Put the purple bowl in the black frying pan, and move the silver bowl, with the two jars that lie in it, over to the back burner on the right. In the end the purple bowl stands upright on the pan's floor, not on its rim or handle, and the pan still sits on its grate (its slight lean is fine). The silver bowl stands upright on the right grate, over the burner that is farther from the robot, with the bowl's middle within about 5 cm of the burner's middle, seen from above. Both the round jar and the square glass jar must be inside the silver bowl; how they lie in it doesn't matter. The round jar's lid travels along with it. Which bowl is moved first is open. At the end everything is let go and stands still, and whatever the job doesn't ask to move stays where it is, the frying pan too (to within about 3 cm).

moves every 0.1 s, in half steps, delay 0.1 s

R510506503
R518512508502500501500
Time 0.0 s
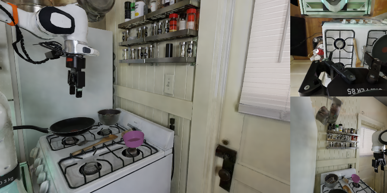C510 R425535413496600494437502578086e347466329

R543530518506500500494
R567546528510500501494
R598568536512498502488
R619584542514496502493
R636596548516496503487
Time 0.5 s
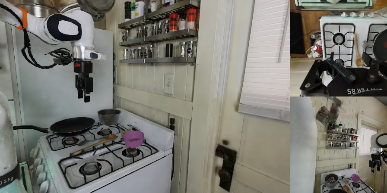C510 R434541418497600500437498578076e352463333

R644602550515496505493
R645602553515496505487
R646600557517496505494
R647596564517496505488
R651594565517498505493
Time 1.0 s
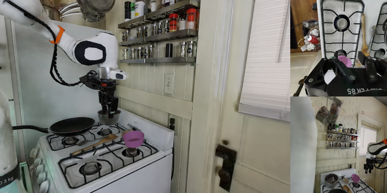C510 R458559426496599511436489576059e372453349

R653594566517498505486
R653596568518496504491
R637588563516496503489
R622578558514496502500
R595558545510496501495
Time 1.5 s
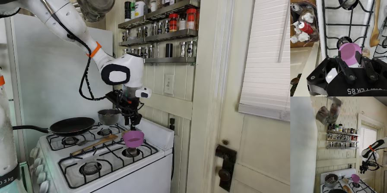C510 R482576436494597523436479574043e396453368

R573538536506496500500
R547518523
R529504514
R518496508
R511494504
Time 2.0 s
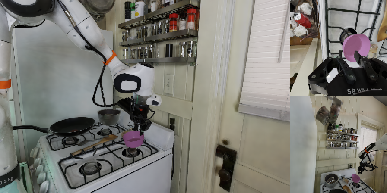C510 R492583441493597525436477573040e407457377

R510496503
R508496501
R508498501
R506498500
hold
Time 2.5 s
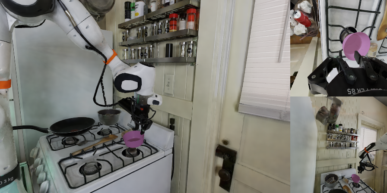C510 R493582441493596526435476572040e408457378

hold
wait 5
R497508501
R499518504501500498500
R499540508501500496500
R503562511501502492500
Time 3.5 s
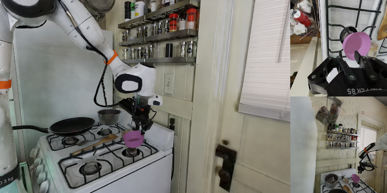C510 R493583441493596526435476572040e409458378

R501576517499502491500
R496584518498502493500
R494574519499500496495
R495562517499500496495
R498546514499500496491
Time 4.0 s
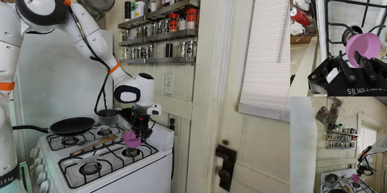C510 R493596444495596526435477573037e414461384

R500534515499500496495
R502518513501500496466
R503508511501500496470
R503502509502500494472
R504500508502500494483
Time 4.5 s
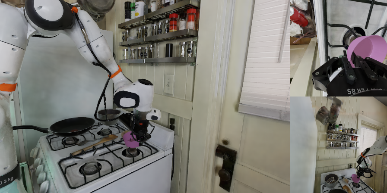C510 R493601445495596526435477573007e417463387

R502500507501500496493
hold
hold
hold
hold
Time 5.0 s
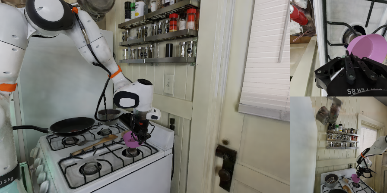C510 R493601446496596526435477572003e417463387

hold
R497502495
R497502495
R497490495
R497480495
R492448498
R490416499
R477390501
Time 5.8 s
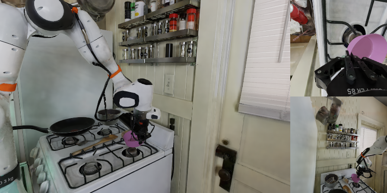C510 R494599447497596527434478572003e415462385

R461376502
R459392497
R456416492
R464448488
R471472485495502503497
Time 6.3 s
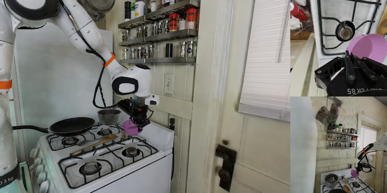C510 R491583449498596529434477571003e408458380

R478486484493502502497
R481490486493502502497
R483488488495500503497
R487486489
R486486491
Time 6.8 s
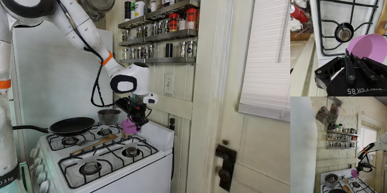C510 R490582448497596527434478572003e406457378

R490488493
R493492496
R497496497
hold
hold
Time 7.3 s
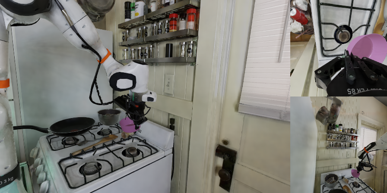C510 R488580447497596527435478572003e405456377

R502504501
R501504503
R503502503
R503502503
R503502503
R503502503
R503502503
R494502506
R484502510498500499497
R457500518
R431498526497502501497
R394492535495502503497
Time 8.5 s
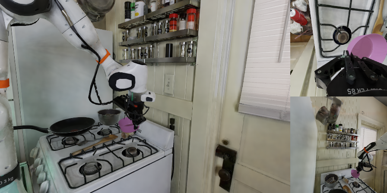C510 R485581449496597526434478572003e403456377

R370486540
R354480543496502501497
R346478543496502499497
R346478541496504499497
R346480541496504499497
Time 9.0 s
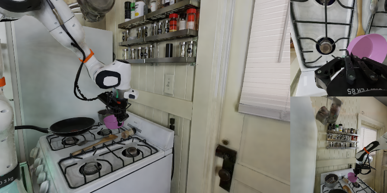C510 R458580460491598520435479573003e395453374

R349482540
R352482541498504499497
R355482540498504499497
R357482540496504499497
R356484542496504501497
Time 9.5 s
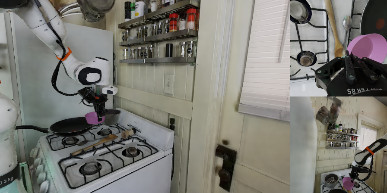C510 R431578468490598517436480574003e387452371

R354484542
R357486540495502503497
R359488539495502503497
R384508534495502503497
R406528533
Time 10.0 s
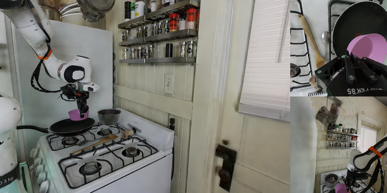C510 R403577477488598514436482575003e382452371

R443558526
R471586524
R490600518
R498604514
R500584513
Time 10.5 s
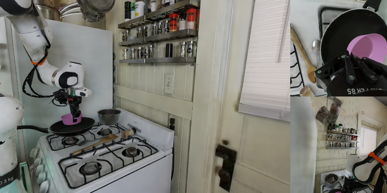C510 R393589479488598512436483575003e384453379

R498564512
R498544512
R498532512
R498518512
R496510511
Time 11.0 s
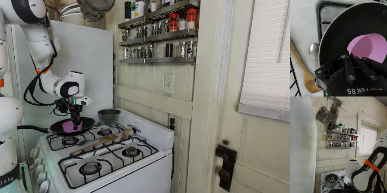C510 R393598479488599512437483575003e388456386

R496504511502502501527
R496502511502502501527
R496502511502502501525
R496502511502502501515
R498502512502502501506
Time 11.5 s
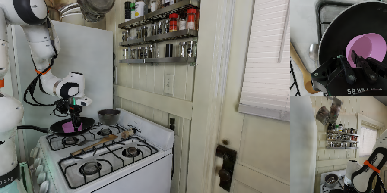C510 R393599479488599512437483575026e388456387

R499502510
R500502506
R503502505
hold
hold
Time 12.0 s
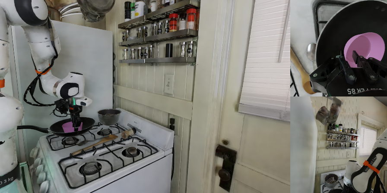C510 R393599480488598513437482576029e388456388

hold
hold
hold
hold
hold
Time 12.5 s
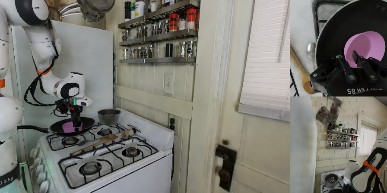C510 R393599481487598513438482576029e388456388

hold
R501490496
R502478494
R507448492
R511418487
R530394491
R547380496
R581398517501498503500
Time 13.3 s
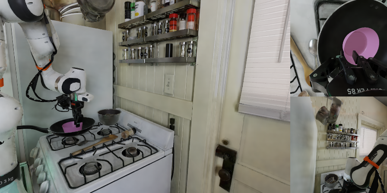C510 R396591482488598513438482576029e387455384

R608424537503496505500
R629452556504496508500
R637470569501496509500
R638482580501496511500
R636490588501494511500
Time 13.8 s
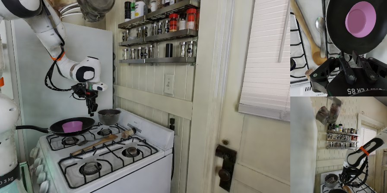C510 R417576490487598517439479576029e390455382

R635492591501494511500
R632492593501494511500
R618492584499494510500
R603492577499492508500
R573496559500492506500
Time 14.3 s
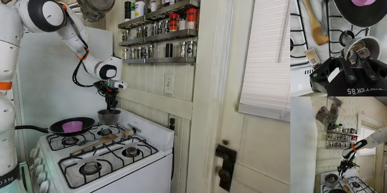C510 R443573504483597519441475576029e403461394

R551498546500492506500
R524500529499494504500
R508500515497494503500
R500500506497494501500
R495500503497494501500
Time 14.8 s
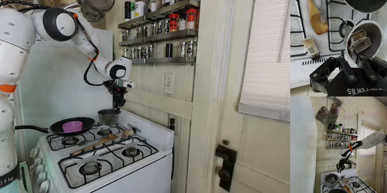C510 R452573511481596520441473576029e410467400

R494500500497494501500
R494502500497494501500
R496502501
R497502501
hold
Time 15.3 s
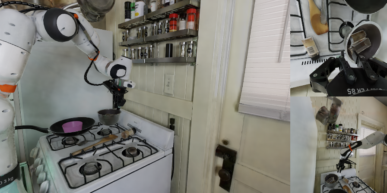C510 R451573511480596518439473575029e410467400

hold
hold
hold
hold
R499510504500496500500
R498518508500492500500
